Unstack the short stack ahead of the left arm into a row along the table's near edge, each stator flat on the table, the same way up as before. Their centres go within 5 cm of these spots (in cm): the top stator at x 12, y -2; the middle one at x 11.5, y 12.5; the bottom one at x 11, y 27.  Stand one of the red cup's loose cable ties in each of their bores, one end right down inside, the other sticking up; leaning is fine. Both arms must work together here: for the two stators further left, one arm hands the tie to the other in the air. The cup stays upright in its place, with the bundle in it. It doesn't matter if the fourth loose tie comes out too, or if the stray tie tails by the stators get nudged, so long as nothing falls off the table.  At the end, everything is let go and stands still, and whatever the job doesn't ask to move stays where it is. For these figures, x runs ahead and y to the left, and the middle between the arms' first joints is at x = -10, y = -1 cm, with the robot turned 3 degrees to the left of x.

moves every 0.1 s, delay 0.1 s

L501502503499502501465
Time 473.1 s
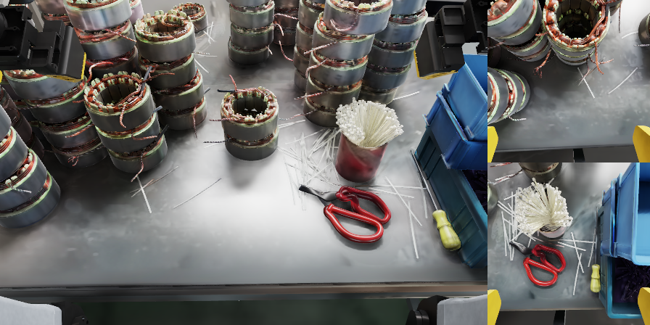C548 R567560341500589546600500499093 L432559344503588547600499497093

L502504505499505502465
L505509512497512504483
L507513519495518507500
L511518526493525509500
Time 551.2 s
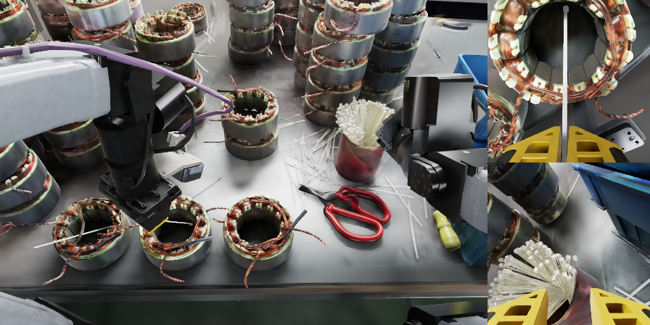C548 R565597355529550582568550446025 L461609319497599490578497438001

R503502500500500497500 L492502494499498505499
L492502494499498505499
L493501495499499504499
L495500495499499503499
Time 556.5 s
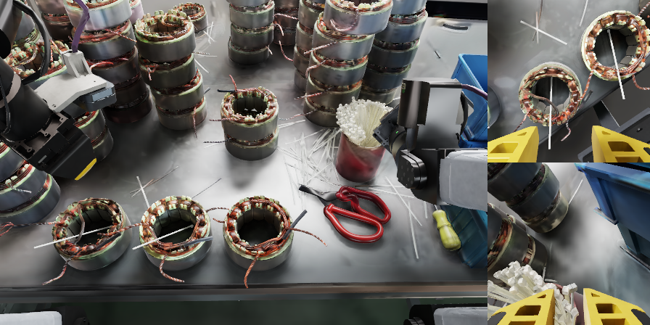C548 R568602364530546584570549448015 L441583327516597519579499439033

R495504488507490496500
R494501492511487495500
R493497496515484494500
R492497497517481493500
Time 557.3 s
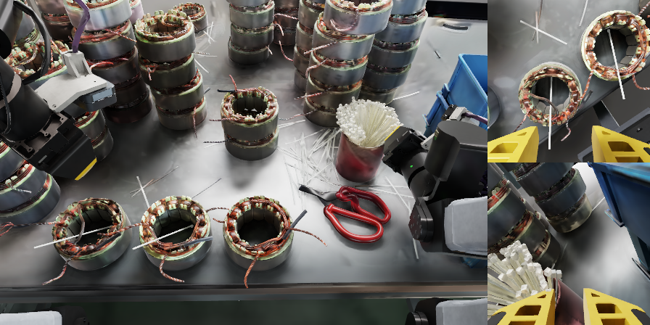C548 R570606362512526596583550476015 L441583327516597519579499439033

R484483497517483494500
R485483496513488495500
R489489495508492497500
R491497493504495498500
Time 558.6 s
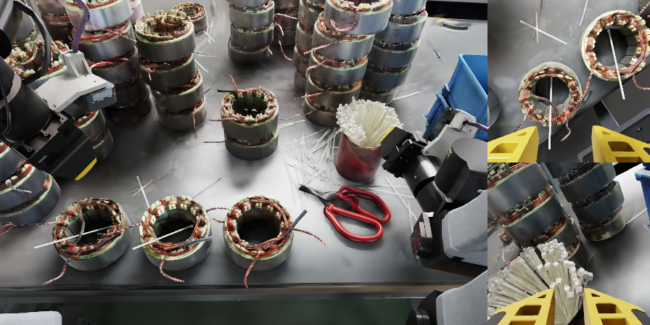C548 R566602361497510599588547498015 L441583327516597519579499439033

R500500503501500500533
R500500507501500500517
R500502510
R500501510
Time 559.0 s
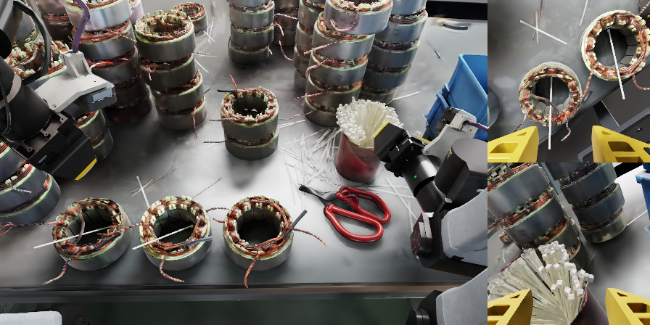C548 R566602362497510599588547498047 L441583327516597519579499439033

R501497513
R501495515
R500496516
R500496514
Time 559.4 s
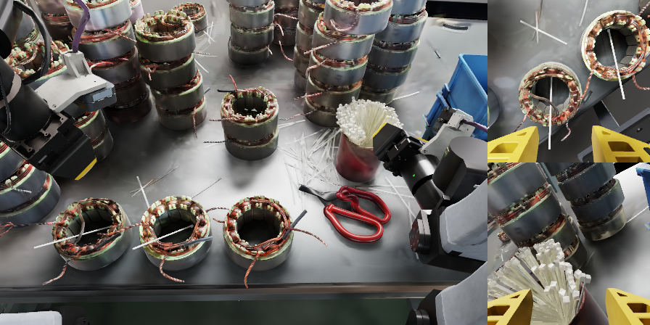C548 R566603363497511599588547498047 L441583327516597519579499439033

R500496512
R501496510
R502497509
R502496509
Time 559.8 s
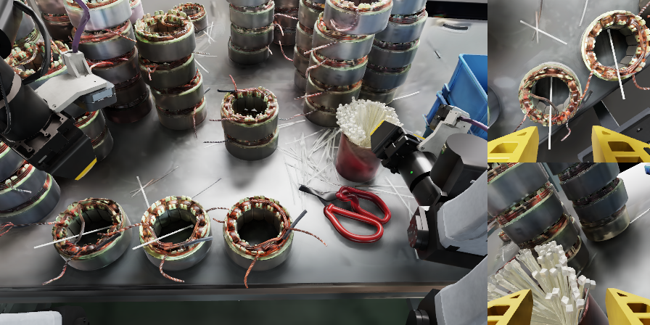C548 R565604365496510599588547499047 L441583327516597519579499439033

R502496509
R502496508
R502498506
R502499503
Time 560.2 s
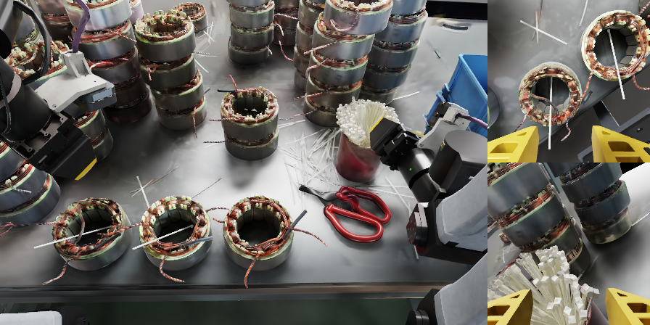C548 R565603366496510599588547499047 L441583327516597519579499439033

R502499502
hold
hold
hold
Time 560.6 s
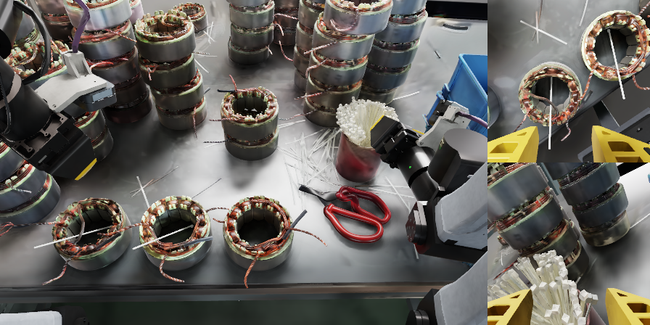C548 R566603367497509600588547498047 L441583327516597519579499439033

hold
hold
R499500500499500500460
R500500500499500500460
R500501500499500500474
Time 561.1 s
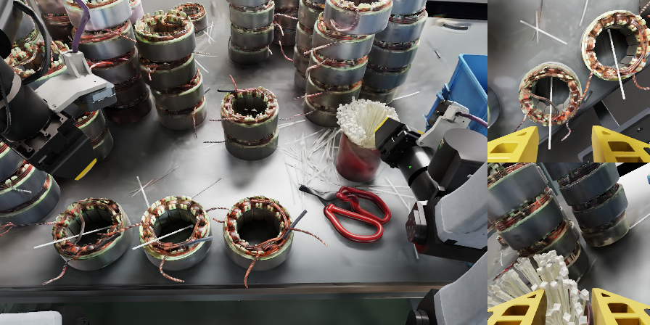C548 R566602367497509600588547498017 L441583327516597519579499439033

R500501499499500500494
R500501499499500500495
hold
hold
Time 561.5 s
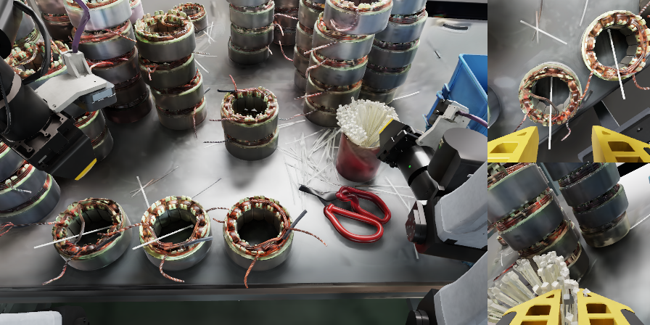C548 R566602367497509600588547498006 L441583327516597519579499439033

hold
hold
hold
hold
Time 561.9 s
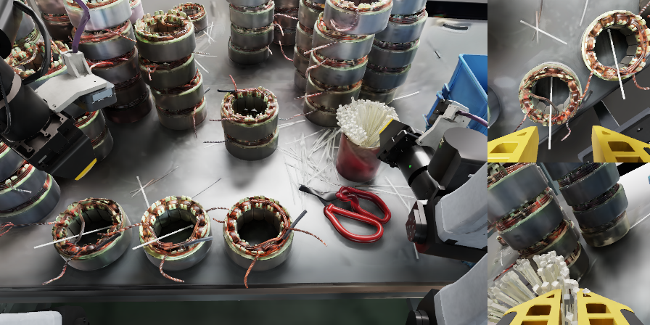C548 R566602367497509600588547498005 L441583327516597519579499439033

R500499499
R500496499
R500489498499500498496
R500484497498500497496
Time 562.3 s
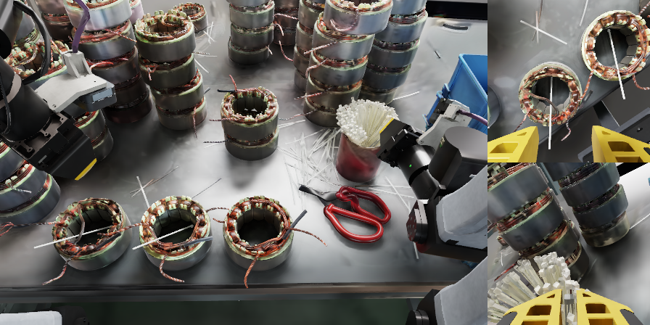C548 R566601366497509600588547498004 L441583327516597519579499439033

R501479497496499495497
R501480497494499494500
R502481497492499494500
R501483497490499494500
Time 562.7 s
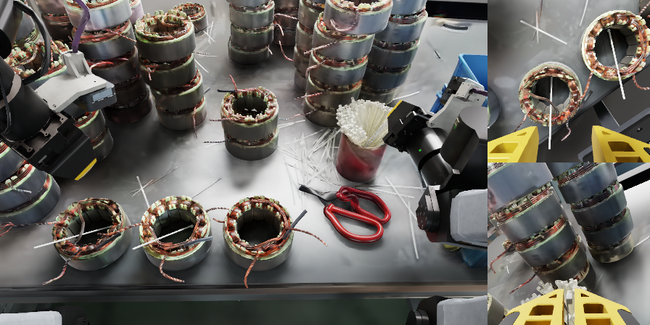C548 R565589366497506600590543500003 L441583327516597519579499439033

R501482498490499494499
R502481498490499494499
R502480497490499494499
R502478495491500494499
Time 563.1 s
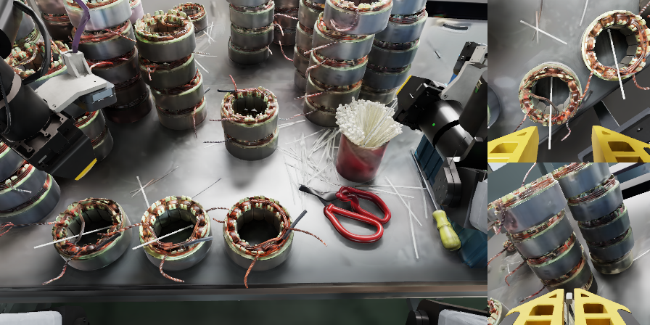C548 R565578365497509600593538499003 L441583327516597519579499439033

R500474490492500496499
R499471486493500497499
R499478487494500498499
R500488490494500499499
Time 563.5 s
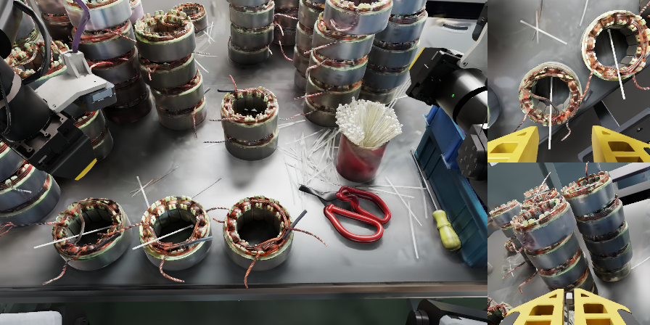C548 R565564362497511599594534499003 L441583327516597519579499439033

R501502495493500499499
R502508499494500499499
R502506500496500499499
R502501501
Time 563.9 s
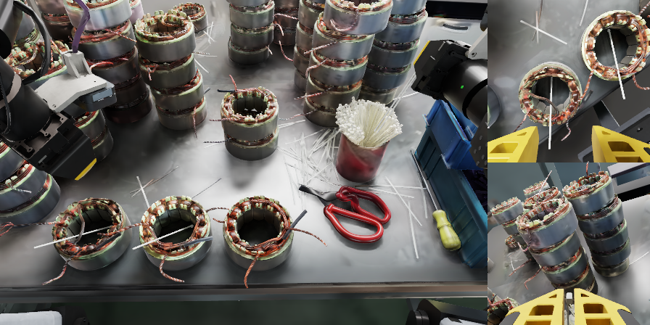C548 R564563360497516599594535497003 L441583327516597519579499439033

R502498501
R503496502
R503496502
R502498502
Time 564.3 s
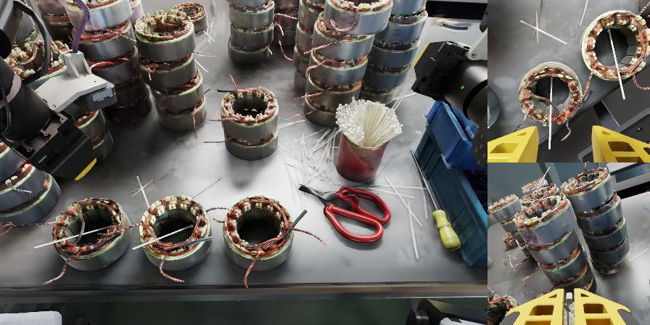C548 R565563360498517599594534496003 L441583327516597519579499439033

hold
R499502502
hold
hold
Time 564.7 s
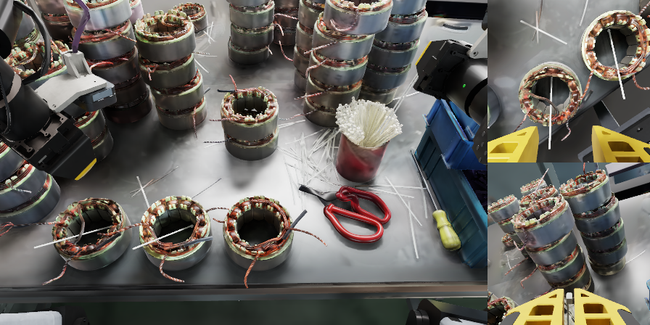C548 R565563360498517598594533496003 L441583327516597519579499439033

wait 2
R494498498500498499499
R488497496499497498499
R470496491496493495499
R455495485494490492499
R441499481491488489499
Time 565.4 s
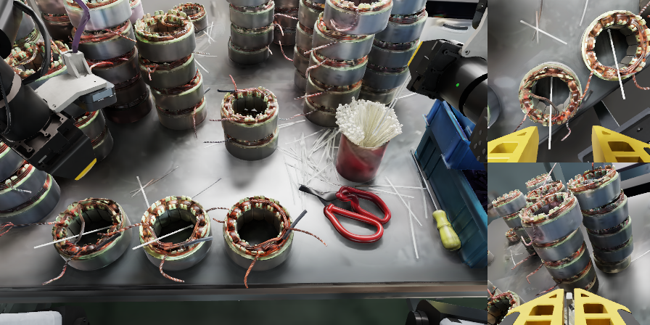C548 R559562360493519598595531501003 L441583327516597519579499439033

R438507480489489487499
R437519483486491485499
R440526485485493484499
R444529487485495483499
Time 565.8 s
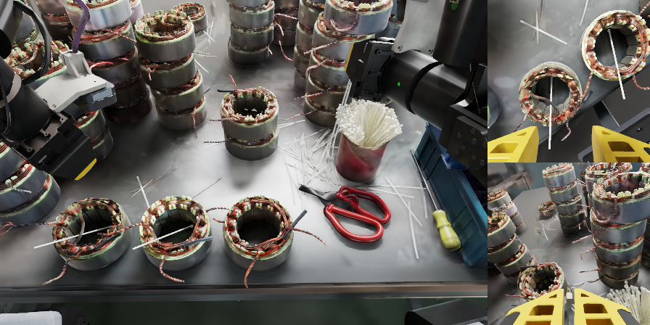C548 R533560354474526593596521521003 L441583327516597519579499439033

R447528488487496483499
R448529488488496483499
R448528487489495484499
R454531487490496486499
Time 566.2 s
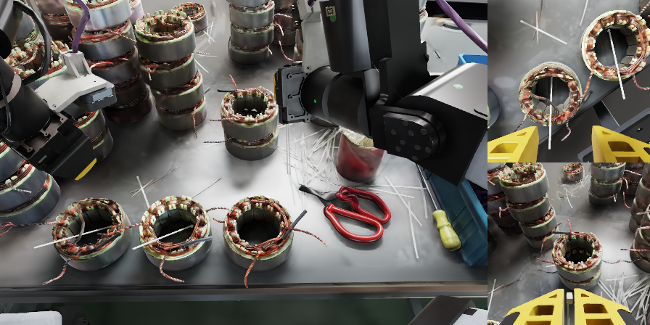C548 R509568350466543583594508534003 L441583327516597519579499439033

R461539487491497488499
R480549488494501492499
R495553489496504495499
R506556491498506498499
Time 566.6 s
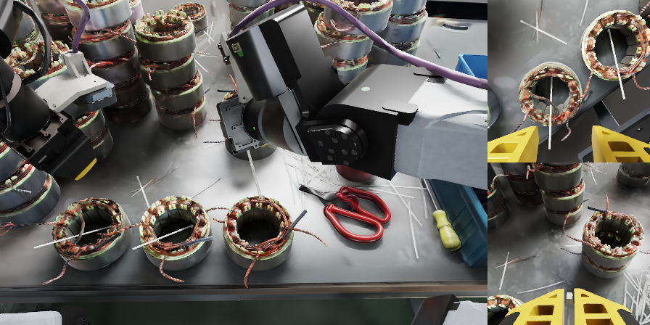C548 R495579345464554576590499543003 L441583327516597519579499439033

R507555493500506501499
R505546496502505503499
R503537498502504504499
R501523500503504505499
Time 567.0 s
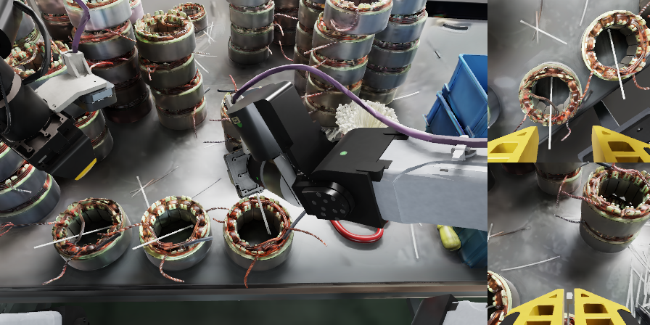C548 R497597342468558575591496542003 L441583327516597519579499439033

R500514500503504505499
R500509500503504504499
R502507499501504503499
R504508499500504501499
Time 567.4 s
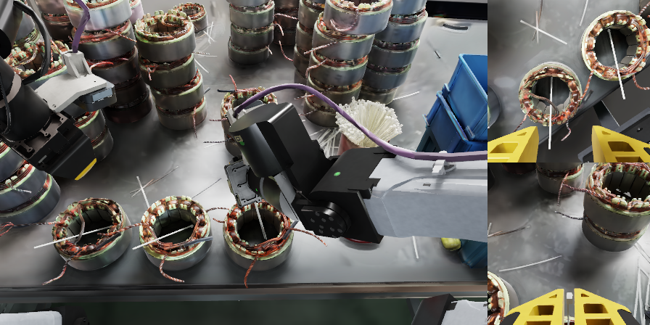C548 R496600342466555576591498542003 L441583327516597519579499439033

R505509498500504501499
R505509498500504501499
R505509498500504500499
R504508498499503500499
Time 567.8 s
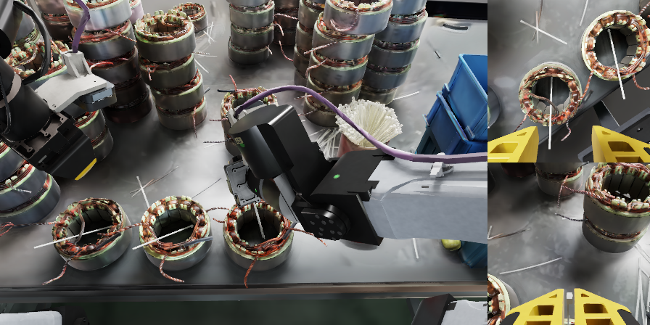C548 R497601342466554577591499541003 L441583327516597519579499439033

R503505499
R502503500
hold
hold
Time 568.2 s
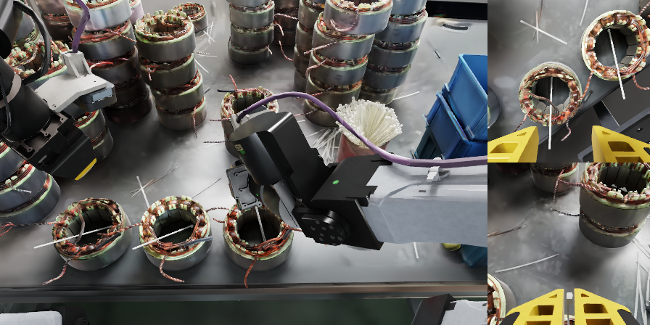C548 R497602342468554578592499538003 L441583327516597519579499439033

hold
hold
R500500500500500499534
R500500500500500500534
R500500500500500500521
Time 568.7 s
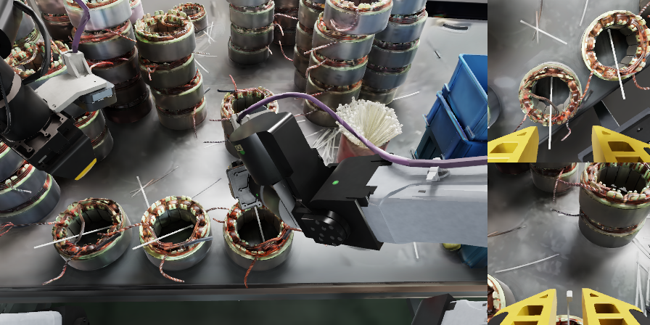C548 R497602342468554578592499538024 L441583327516597519579499439033

hold
hold
hold
hold
